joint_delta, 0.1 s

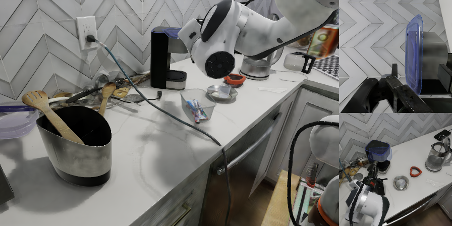R joints -78 -34 61 -138 -121 154 67, 568 -220 268, 64 -76 -4, -3 3 -100, 61. Camera 158 514 455, 48 -71 -52, -81 -58 5

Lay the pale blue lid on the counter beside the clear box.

R445565545534469467502480
